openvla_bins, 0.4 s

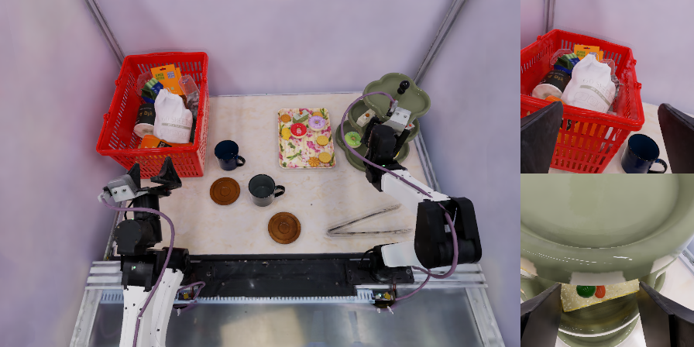R 406 -129 944, 48 -63 61, 87 42 -25, 64. L -275 -24 723, -17 -97 19, 96 -21 -21, 86. Camera 954, -4 -49 -87

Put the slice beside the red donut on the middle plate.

128 128 128 128 128 128 172 128 128 128 128 128 128 255
